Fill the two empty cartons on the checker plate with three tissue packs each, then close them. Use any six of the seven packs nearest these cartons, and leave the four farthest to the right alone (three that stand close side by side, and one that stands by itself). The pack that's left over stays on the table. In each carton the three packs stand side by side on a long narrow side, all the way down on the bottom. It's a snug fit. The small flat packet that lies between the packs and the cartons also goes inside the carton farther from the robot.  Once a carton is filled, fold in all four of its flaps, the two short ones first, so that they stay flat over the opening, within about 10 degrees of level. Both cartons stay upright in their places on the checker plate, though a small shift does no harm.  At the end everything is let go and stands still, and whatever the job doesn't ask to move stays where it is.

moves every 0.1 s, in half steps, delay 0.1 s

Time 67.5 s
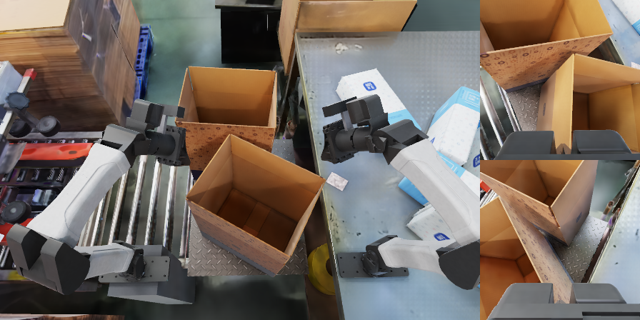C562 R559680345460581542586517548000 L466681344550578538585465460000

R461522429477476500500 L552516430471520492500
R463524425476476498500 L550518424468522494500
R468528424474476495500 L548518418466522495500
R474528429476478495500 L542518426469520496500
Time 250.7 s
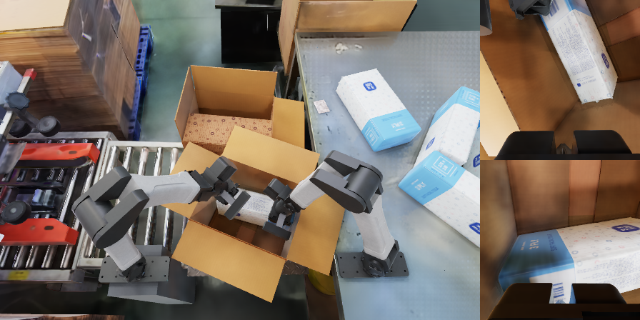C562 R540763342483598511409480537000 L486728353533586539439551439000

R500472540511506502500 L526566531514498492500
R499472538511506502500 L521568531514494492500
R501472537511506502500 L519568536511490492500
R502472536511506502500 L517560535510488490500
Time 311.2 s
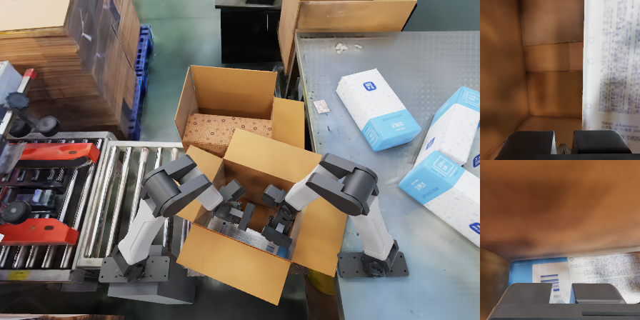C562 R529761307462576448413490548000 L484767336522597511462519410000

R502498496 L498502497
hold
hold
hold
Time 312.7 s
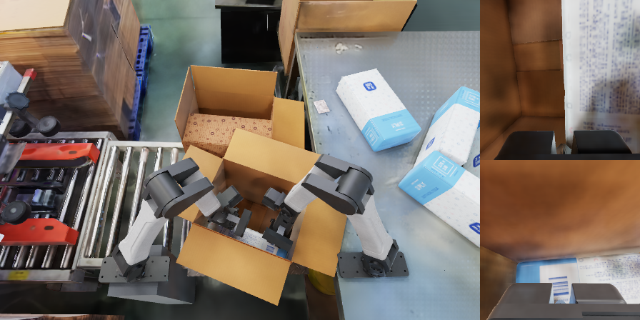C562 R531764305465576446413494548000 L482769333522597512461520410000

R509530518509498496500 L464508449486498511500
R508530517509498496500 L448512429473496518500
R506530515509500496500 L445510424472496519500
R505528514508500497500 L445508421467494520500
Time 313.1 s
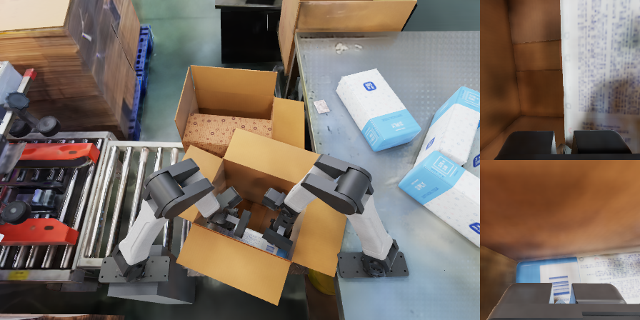C562 R532765306465577446413494548000 L481769332522597512462520410000

R507528512508500497500 L444506417466496521500
R507528510508500497500 L444506409463496521500
R508528507506500495500 L448506414468498517500
R509528506506500495500 L453504418472498516500
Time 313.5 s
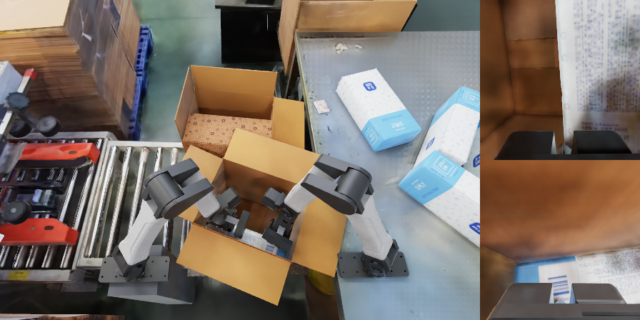C562 R531765306465577447413493548000 L480769330520597510463517409000

R509528506506500495500 L453506425474500515500
R509528508506500495500 L458504434474500515500
R509526508505500496500 L475500461482502509500
R508522507 L490494483489502506500
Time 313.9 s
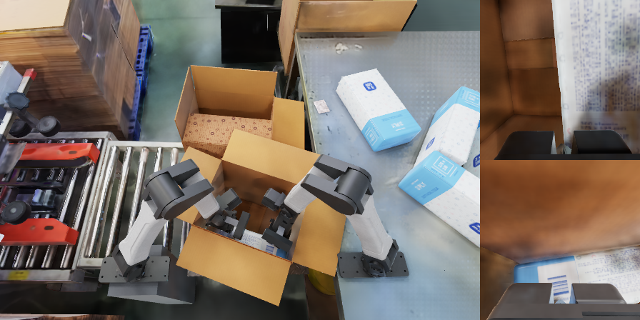C562 R531765306465577447413493548000 L479769329520598509463516408000

R505518506 L500490500496502501500
R504514505 L508488511499504498500
R504514505502500499500 L510488510
R497504500500500503500 L514488519500504497500
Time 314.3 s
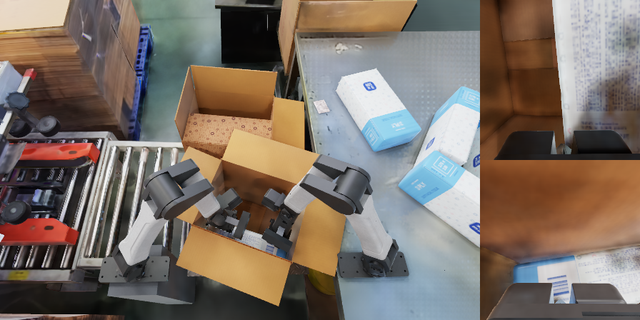C562 R531765306465577447413493548000 L480769329519598509462515409000

R495496496498500504500 L515490526
R495494496496500505500 L511492524
R493488498 L505494516
R492482499 L501498504
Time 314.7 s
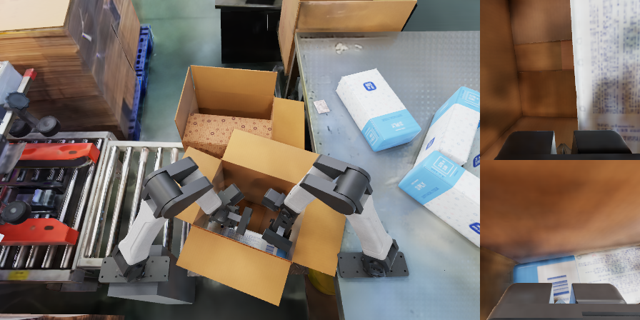C562 R531766306465577447413493548000 L482768333521597511463518409000

R490476500499500506500 L497500500497502502500
R488472501499500506500
R487468502498500507500 L501498502
R485464504498500507500 L501498502
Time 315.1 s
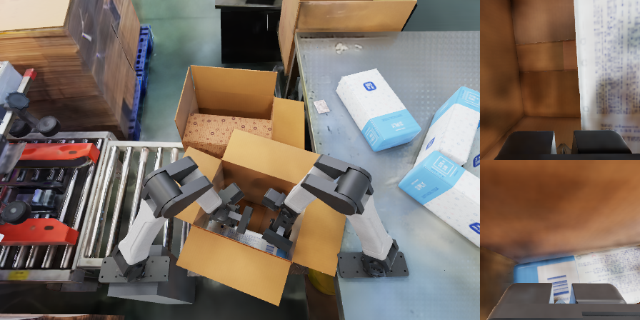C562 R531765306465577448413492548000 L483768334521597510463518409000

R487466502499500506500
R487470502499500506500
R488474501498500507500
R492478499
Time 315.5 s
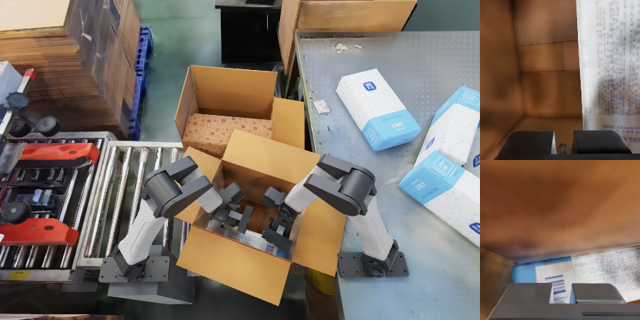C562 R530763307464577448413491548000 L483767334521597510463518409000

R492480499
R492482499
R493486498
R498492497
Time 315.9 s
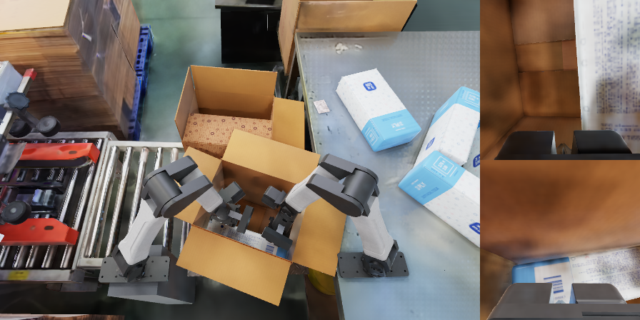C562 R530761307463577448413490548000 L483767334520597509462517409000

R499496498
hold
hold
hold
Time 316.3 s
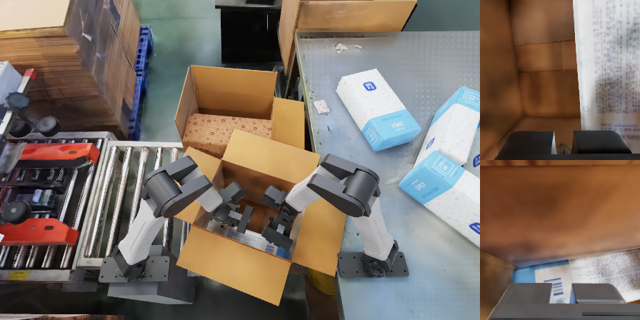C562 R529760306462576447413491548000 L483767334521597509462516409000

hold
R504502522510498500500 L500500497502498499500
R507502542517496500500 L501498494
R512502562523496497500 L500498490503496498500
R515502576530496497500 L501498484503494498500
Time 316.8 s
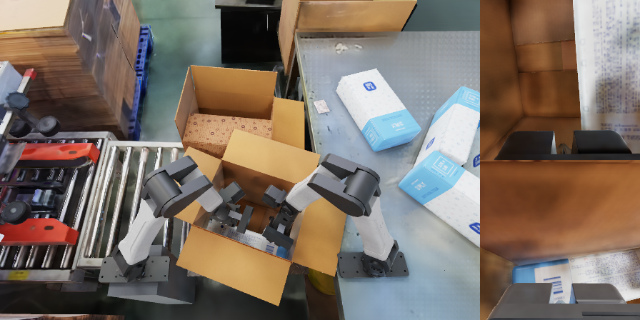C562 R530760308462577448413489547000 L483767334521597509462516409000

R508510564528496497500 L499498486503494498500
R501518547520496497500 L501498492503494498500
R497528532516496498500 L504496489505496496500
R495538526512498499500 L504494485505496496500
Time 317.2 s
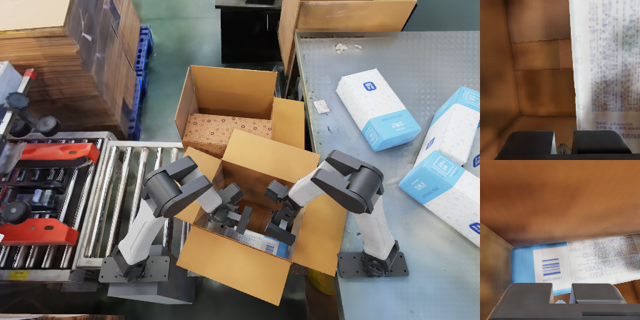C562 R532761313463580453412486545000 L481768333520598508463515408000

R500550517509500496500 L501496482505496496500
R506560511505502494500 L500494483505496496500
R496546501506502495500 L491498474499496498500
R482528496509502498500 L481502462494496502500
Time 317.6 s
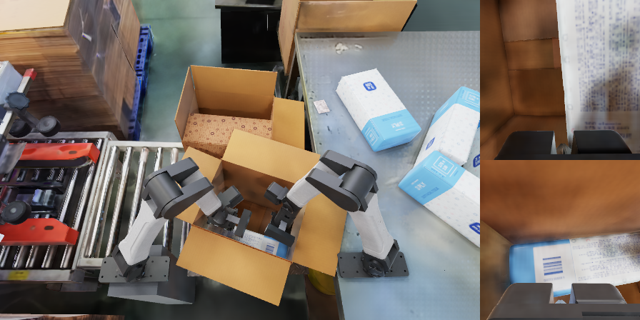C562 R533765313465581453412488545000 L479769329518598507463513408000

R482518489507500500500 L486500468494498502500
R490520480503498498500 L488500471494498502500
R501520474496500495500 L488498471494498502500
R504518469492500496500 L487498472494498502500
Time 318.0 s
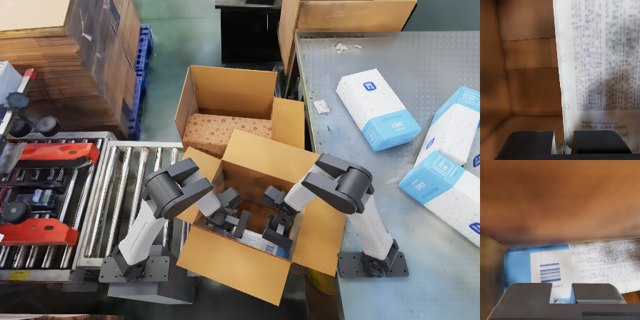C562 R530766311464581454411486544000 L479769329518598507463513408000

R503518468492500496500 L487498472494498502500
R503516468492500496500 L488498474495498504500
R503516468492502496500 L488498474495498504500
R503516468493502498500 L489500478495498504500
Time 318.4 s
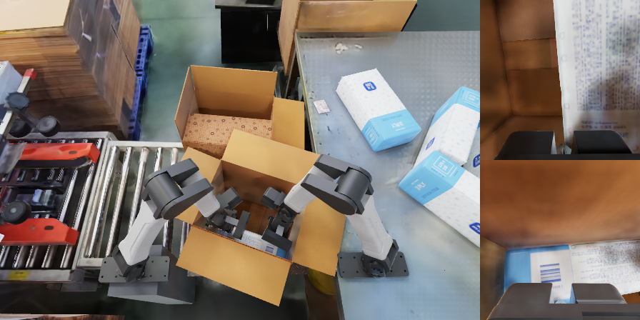C562 R530766310465581453411487543000 L479769328519598507463513408000

R501516469493502498500 L491500484495498504500
R503516470493500498500 L496500491
R505516474494500495500 L498498494
R507516477494498495500 L499498496
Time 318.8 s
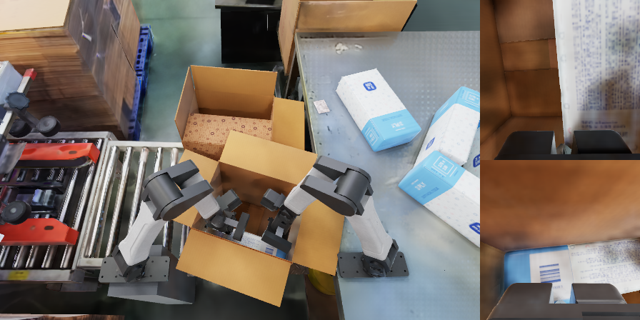C562 R529766309464581453411486544000 L478769326518598506464512408000

R512518503501500494500 L496500495
R514518522505500494500 L495502496497502502500
R515518526508500494500 L496502498
R515518526507500492500 L503498510500502500500
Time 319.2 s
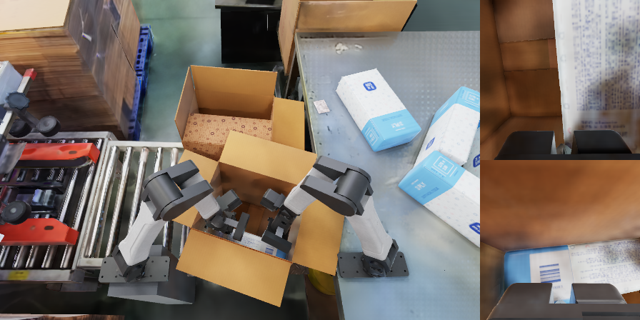C562 R529766309464581453411486544000 L478769326518598506464512407000

R516520528507500492500 L510496520502502499500
R515520526507500492500 L513496528503502498500
R515520524505500494500 L518494534506502495500
R514520519505498494500 L523494537508502494500
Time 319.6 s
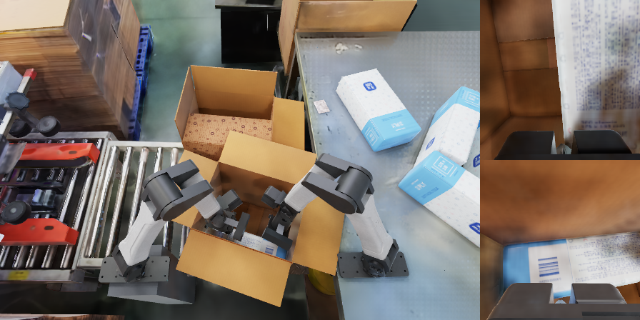C562 R530766311464581454411485544000 L478769326517598505464511407000

R515520516504498492500 L526494541510502493500
R513520518504500492500 L527494545510502493500
R513520518504500492500 L528494547511504492500
R513520518504502492500 L529492545513502490500
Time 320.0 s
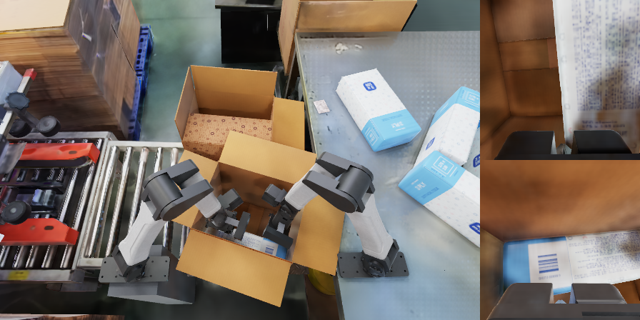C562 R530765313464581454411485544000 L478768327516599505464510407000

R512520519505502494500 L530492543514502489500
R510520517505502494500 L530492543514502489500
R509520516505500494500 L528492544514502489500
R510520513505500494500 L528492544514502489500
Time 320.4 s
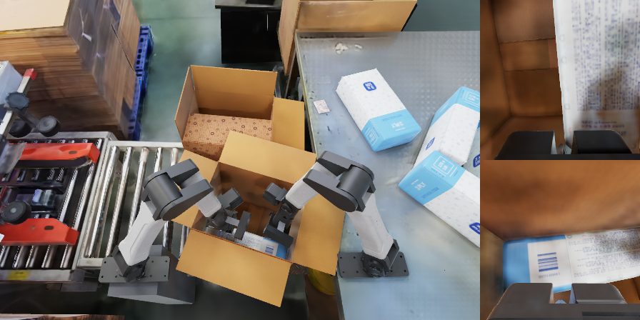C562 R530765314463581454412485544000 L479768327516599504464510407000

R510520513505500494500 L530492543514502489500
R510520513505500494500 L529492541513502490500
R510520513505500494500 L527494539513502490500
R508520511504500495500 L521496531511502492500
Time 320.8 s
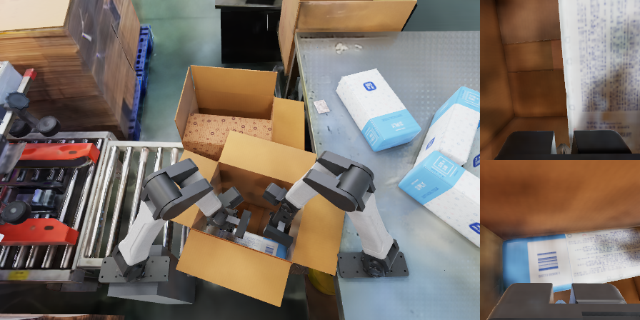C562 R531766314464581455412485544000 L480768329518598506464512408000

R508516507 L512498519508502497500
R504508505 L500502507
L496502501
R497500502 L494504499
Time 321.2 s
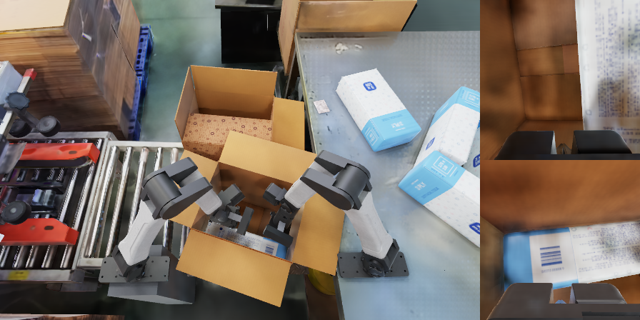C562 R532768315466583456411487544000 L483767332522597509463517409000

L493504498
L493504498
L493504498
L495504496
L495504496
L495504496
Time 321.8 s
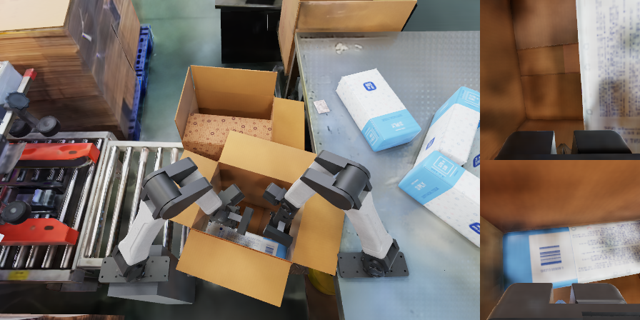C562 R532768315466583456411487544000 L483767332522597510463517409000

L496502495
L498502497
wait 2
R499456508503496500500 L500456503
R502414516507492500500 L499412508500498500500
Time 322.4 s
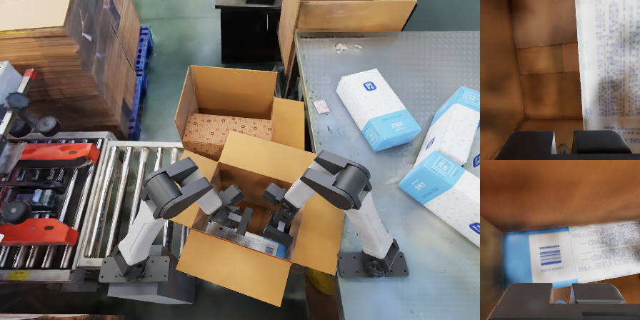C562 R532768315466583456411487544000 L482767332521597509463517409000

R504374525510492500500 L504370515
R503346530513492500500 L511344524505502496500
R509344526512496496500 L507342522504506499500
R524352512509498488500 L490352510499512506500
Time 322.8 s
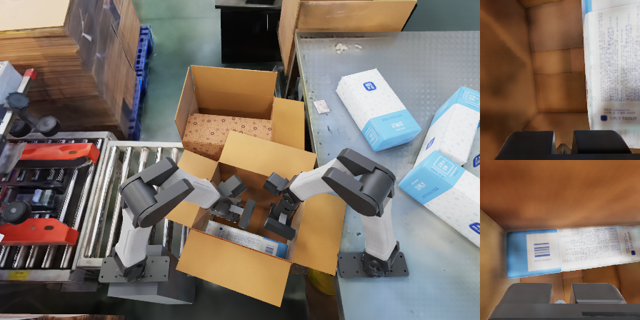C562 R529748322463584462411479540000 L487747336525596513464522409000

R538362494508500481500 L470360500497518512500
R544364485509502478500 L458360497498524517500
R552364486509508476500 L453360498500526513500
R558364491511514474500 L454362499502526509500
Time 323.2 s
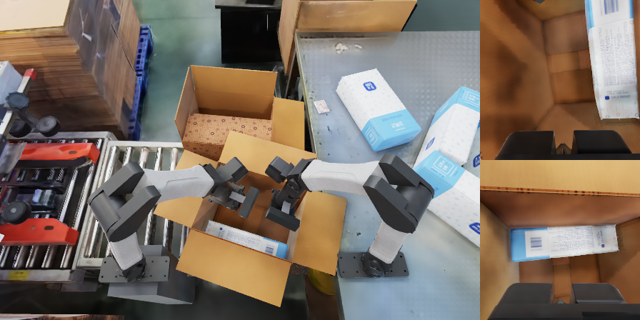C562 R530729325464588468410478539000 L486729339524596513456523413000

R573378507509526473500 L470382503499516498500
R587392522508538471500 L488402504496506488500
R595418533505546474500 L505432504491496479500
R599436541503550478500 L519450498488490471500
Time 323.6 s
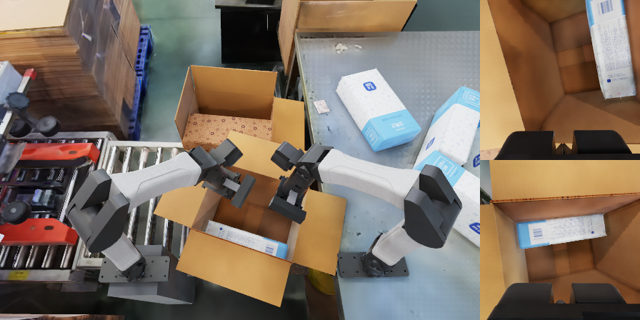C562 R535711329467592478414480546000 L484712343527595516453527416000

R583452527501540482500 L522462493489490473500
R577454525501540484500 L533462497487486467500
R575452529503542488500 L546456505488480461500
R565454523503536490500 L546456511491482462500
